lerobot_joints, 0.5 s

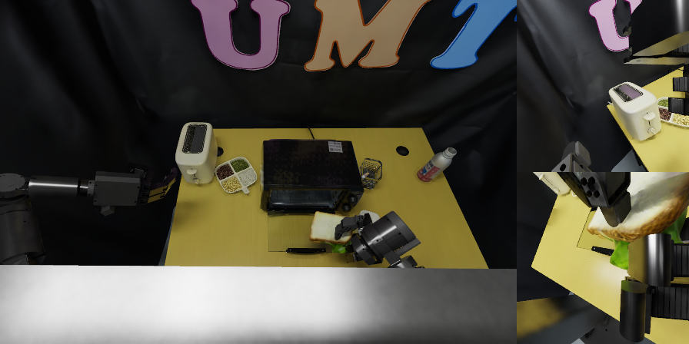R joints -110 106 -125 101 123 91 111, 303 -254 160, 23 77 -60, 25 55 80, 0, tips -59 -77 127, -65 -106 130, -34 -83 63, -6 -90 63. L joints -91 -74 -125 78 -71 -109 2, 462 382 305, 84 33 -44, 33 -94 -7, 128, tips -62 48 146, -95 191 126, -74 219 119, -11 105 32. Torso joints 276. Base. Camera 61 0 957, 53 1 -85, 1 -100 0
{"right_j1.pos": -110.2, "right_j2.pos": 105.8, "right_j3.pos": -125.0, "right_j4.pos": 100.9, "right_j5.pos": 122.9, "right_j6.pos": 90.8, "right_j7.pos": 110.8, "right_grip.pos": 0, "right_thumb_x.pos": -59.4, "right_thumb_y.pos": -77.0, "right_thumb_z.pos": 126.6, "right_index_x.pos": -64.7, "right_index_y.pos": -106.2, "right_index_z.pos": 129.6, "right_middle_x.pos": -34.4, "right_middle_y.pos": -83.4, "right_middle_z.pos": 62.5, "right_ring_x.pos": -5.6, "right_ring_y.pos": -89.7, "right_ring_z.pos": 63.4, "left_j1.pos": -91.1, "left_j2.pos": -73.8, "left_j3.pos": -124.8, "left_j4.pos": 77.7, "left_j5.pos": -71.1, "left_j6.pos": -108.6, "left_j7.pos": 1.5, "left_grip.pos": 99, "left_thumb_x.pos": -61.6, "left_thumb_y.pos": 48.0, "left_thumb_z.pos": 146.5, "left_index_x.pos": -94.6, "left_index_y.pos": 191.5, "left_index_z.pos": 126.1, "left_middle_x.pos": -73.6, "left_middle_y.pos": 218.7, "left_middle_z.pos": 119.2, "left_ring_x.pos": -11.2, "left_ring_y.pos": 105.0, "left_ring_z.pos": 32.2, "t1.pos": 276.0, "forward.pos": 0.0, "left.pos": 0.0, "turn_left.pos": 0.0}

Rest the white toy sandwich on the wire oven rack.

{"right_j1.pos": -108.9, "right_j2.pos": 102.9, "right_j3.pos": -126.6, "right_j4.pos": 97.9, "right_j5.pos": 128.1, "right_j6.pos": 88.9, "right_j7.pos": 125.5, "right_grip.pos": 0, "right_thumb_x.pos": -59.4, "right_thumb_y.pos": -77.0, "right_thumb_z.pos": 126.5, "right_index_x.pos": -64.7, "right_index_y.pos": -106.0, "right_index_z.pos": 129.5, "right_middle_x.pos": -34.4, "right_middle_y.pos": -83.4, "right_middle_z.pos": 62.5, "right_ring_x.pos": -5.6, "right_ring_y.pos": -89.9, "right_ring_z.pos": 63.8, "left_j1.pos": -91.1, "left_j2.pos": -73.8, "left_j3.pos": -124.8, "left_j4.pos": 77.7, "left_j5.pos": -71.1, "left_j6.pos": -108.6, "left_j7.pos": 1.5, "left_grip.pos": 99, "left_thumb_x.pos": -61.5, "left_thumb_y.pos": 48.0, "left_thumb_z.pos": 146.5, "left_index_x.pos": -94.7, "left_index_y.pos": 191.7, "left_index_z.pos": 126.1, "left_middle_x.pos": -73.6, "left_middle_y.pos": 218.7, "left_middle_z.pos": 119.2, "left_ring_x.pos": -11.2, "left_ring_y.pos": 105.0, "left_ring_z.pos": 32.3, "t1.pos": 276.0, "forward.pos": 0.0, "left.pos": 0.0, "turn_left.pos": 0.0}
